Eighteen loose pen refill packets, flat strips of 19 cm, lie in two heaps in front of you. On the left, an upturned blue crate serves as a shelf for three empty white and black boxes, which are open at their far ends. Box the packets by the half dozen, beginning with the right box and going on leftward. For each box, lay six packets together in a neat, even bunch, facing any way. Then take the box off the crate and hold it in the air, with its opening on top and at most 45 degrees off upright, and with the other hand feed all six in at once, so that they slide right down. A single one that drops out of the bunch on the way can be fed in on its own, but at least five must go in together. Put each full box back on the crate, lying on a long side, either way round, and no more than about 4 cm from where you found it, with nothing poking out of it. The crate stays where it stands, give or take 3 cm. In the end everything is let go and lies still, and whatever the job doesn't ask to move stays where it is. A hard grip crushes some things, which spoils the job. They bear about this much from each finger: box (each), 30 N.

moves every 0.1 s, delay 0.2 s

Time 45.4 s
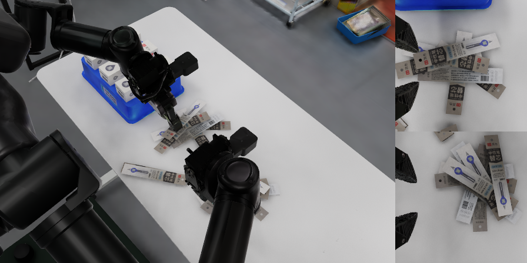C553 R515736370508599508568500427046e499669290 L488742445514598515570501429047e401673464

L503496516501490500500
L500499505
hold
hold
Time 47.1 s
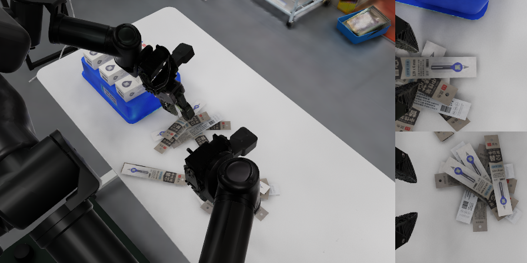C553 R515736370508599508568500427046e499669290 L495758458527596504577481439045e397673466

L500501498500500500486
L500501498500500500494
L500501499500500500495
L500501499500500500495
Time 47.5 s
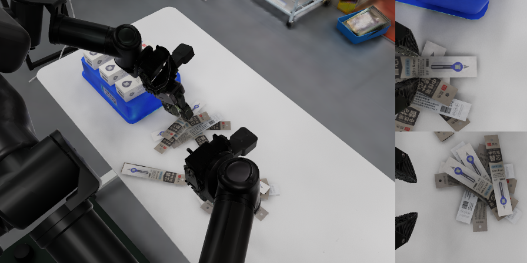C553 R515736370508599508568500427046e499669290 L495759457527596504577481439034e397673466

L500501499500500500505
hold
hold
L499488498500502500500
L499476497500505501500
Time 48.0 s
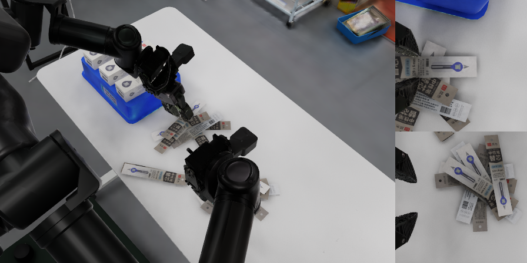C553 R515736370508599508568500427046e499669290 L495759457527596504577481439034e397672467

L492473481503517501500
L485477465506528500500
L476491448506536501500
L474498445507537502500
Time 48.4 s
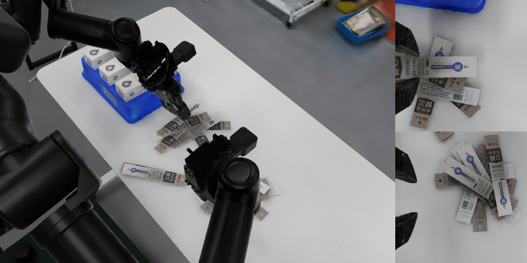C553 R515736370508599508568500427046e499669290 L491751448526597501561484422034e397670468

L474501445507537503500e511500494
L476500442506538502500e517502490
L478501447505534502500
L479502452505530502500
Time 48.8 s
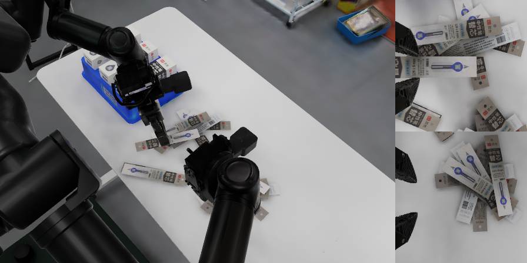C553 R515736370508599508568500427046e499669290 L480751426523597497513494401034e401669467

L486508466504522501500
L490515475503515500500
L494517489502507501500
L496516494500503501500
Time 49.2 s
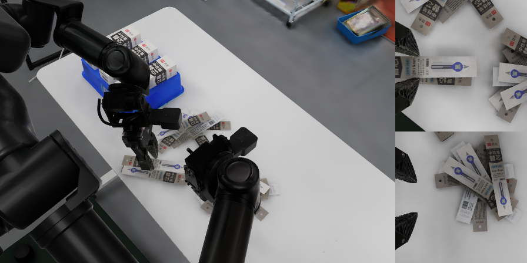C553 R515736370508599508568500427046e499669290 L474754411520598497481501402034e406669463

L500510502
L498506501
L499502501500500500514
L500500501500500500513
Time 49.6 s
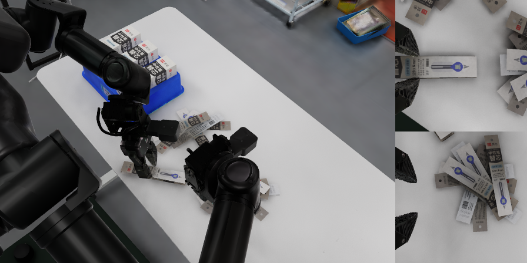C553 R515736370508599508568500427046e499669290 L473758410520598496478500403034e407671461

L500500502500499500510
hold
hold
hold
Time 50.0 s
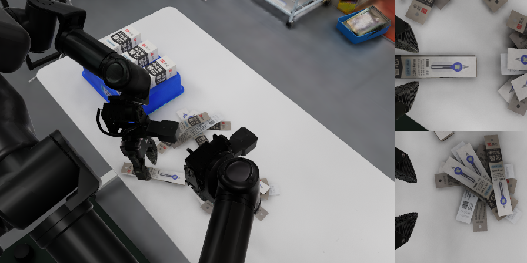C553 R515736370508599508568500427046e499669290 L473759410520598496478500402046e407671462

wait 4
L501487501
L501475502500498500500
L509470524500488499500
L514472544500479499500
L517478559501475499500
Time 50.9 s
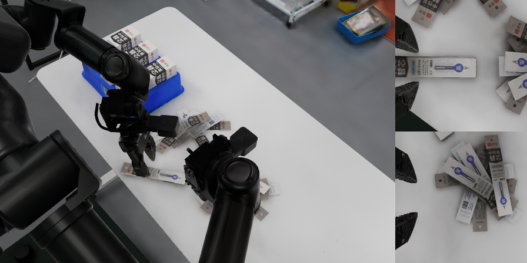C553 R515736370508599508568500427046e499669290 L473751412519598496485499401046e405669464

L517483560501474499500
L515487555501476499500
L513489549500479499500
L511490539500483499500
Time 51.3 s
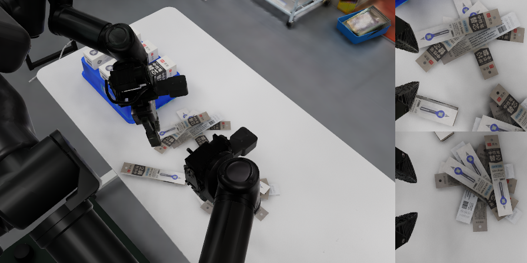C553 R515736370508599508568500427046e499669290 L479745435519598504520500402046e400665469

L509492534501486499500
L506495517500493499500
L503498506
L501499500
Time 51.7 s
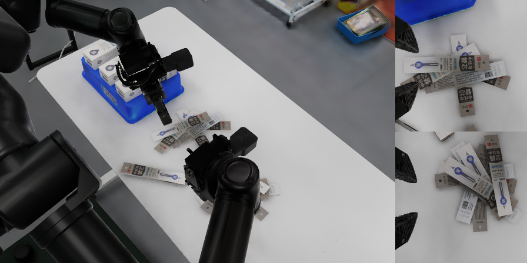C553 R515736370508599508568500427046e499669290 L483742447519598508538500408046e398663471

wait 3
L503508501500500498500
L505518503499500496500
L504529504498500495500
L504534505498500494500
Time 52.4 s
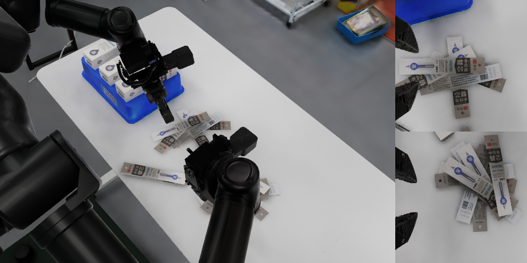C553 R515736370508599508568500427046e499669290 L485744448523597507538498407046e397665471

L503532503499499496500
L502529501499499498500
L504521499
L503516499
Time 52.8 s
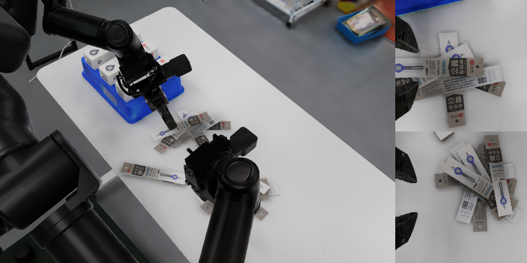C553 R515736370508599508568500427046e499669290 L487756450530595506538493408046e395669470

L502509499
L500506498
L500503498500501500483
L500502498500501500483
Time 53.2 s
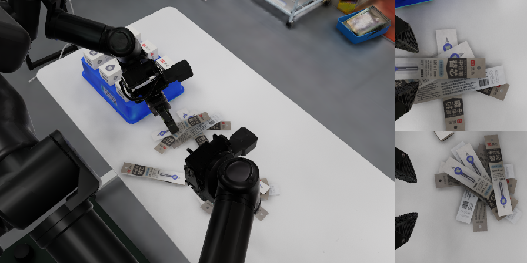C553 R515736370508599508568500427046e499669290 L488760450530595505538493408046e396670469

L499502499501500501486
L499501499501500501494
L500501498500500500495
L499501499500500500495
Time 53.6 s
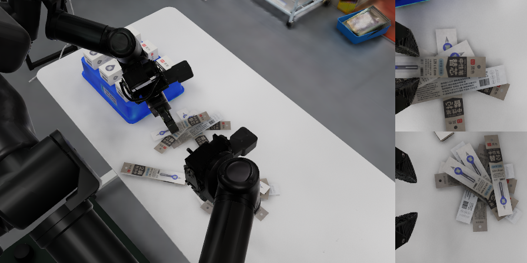C553 R515736370508599508568500427046e499669290 L488760450530595506538494408034e396670469

L499501499500500500495
L499501500500500500505
hold
hold
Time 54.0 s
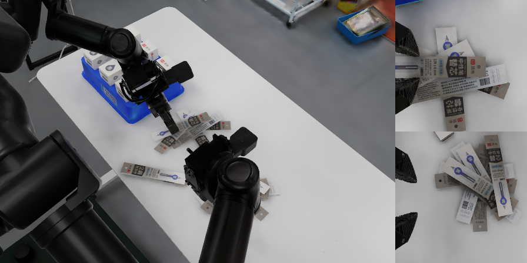C553 R515736370508599508568500427046e499669290 L488760449530595506538493408034e396670469

L499490500500501500500
L499479500
L496471487501508501500
L491469473502515501500
L484481457502520502500
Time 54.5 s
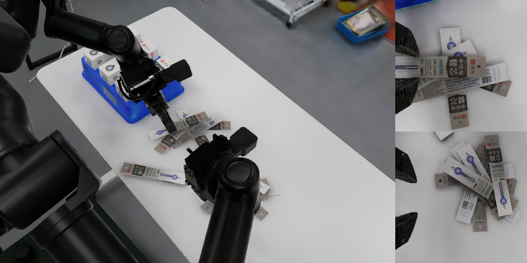C553 R515736370508599508568500427046e499669290 L486755447528596505534495406034e396669470

L479493451502522503500
L478499447502523503500
L480498448502523502500e511507491
L482499456502520502500e511507490
